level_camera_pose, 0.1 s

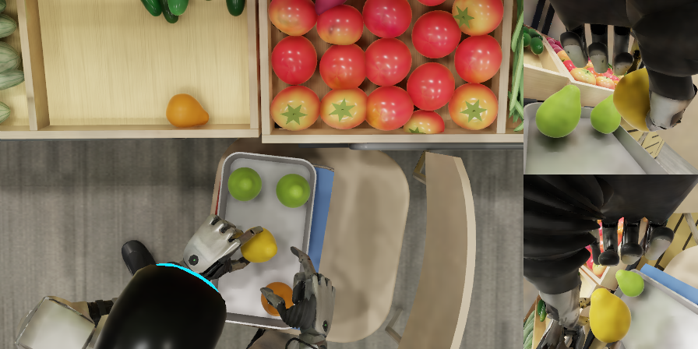R -78 1088 -226, -78 47 42, -56 -22 -80, 63, tips -14 -71 143, -14 -152 137, 5 -90 99, 16 -92 90, 31 -98 80. L -135 1151 -189, 66 75 3, 37 -37 85, 51, tips -20 75 139, -19 141 134, -3 95 93, 11 99 86, 25 101 78. Camera 1457, -10 99 -6, 100 10 0
R481772193422547542444478420063t500500500i500500500m500500500r500500500l500500500 L466788203566575503537463585051t500500500i500500500m500500500r500500500l500500500

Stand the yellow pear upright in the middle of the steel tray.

R479772193422546543443477421066t500499500i500501500 L467787203569572506537459583045i500501500
